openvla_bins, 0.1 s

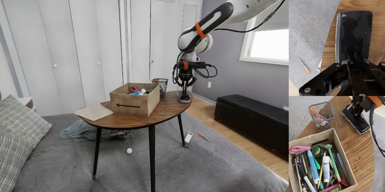R 242 -31 875, 2 96 29, -99 -1 10, 8. Camera 298, -3 -95 -30

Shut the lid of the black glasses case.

128 128 128 128 128 127 23
